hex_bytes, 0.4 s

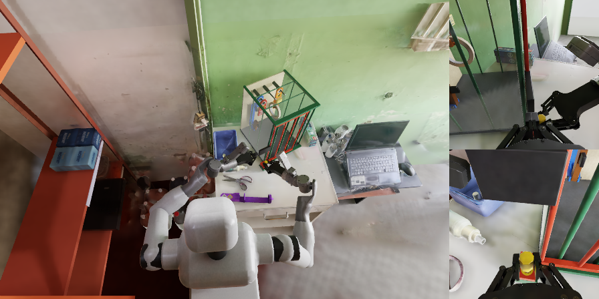R 216 1173 629, -59 42 69, 76 0 65, 19. L 153 1068 624, 85 26 45, 47 0 -88, 0. Camera 1241, -1 85 52, 100 1 0

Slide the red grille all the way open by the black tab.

8968007BD800800800FFF800800800800800800FFF
